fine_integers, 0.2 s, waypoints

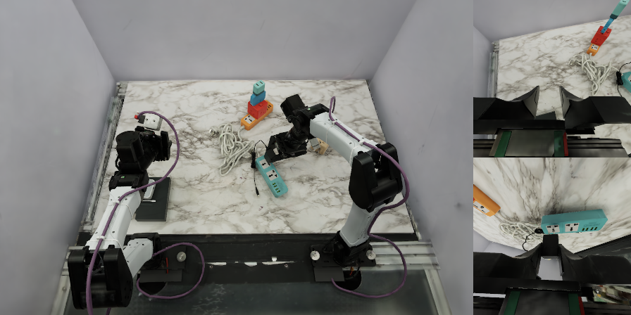R 322 -93 113, 9 23 -97, -94 -31 -16, 37. L 339 276 183, 91 -22 -34, -24 -97 0, 45. Camera -168 41 960, 49 -1 -87, -1 -100 0
32156,-9318,11265,-23646,16792,902,3688,33949,27635,18306,24522,-2952,17152,4480

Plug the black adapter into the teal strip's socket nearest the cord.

32251,-9293,11063,-23613,16729,865,0,33945,27631,18300,24517,-2974,17139,4494
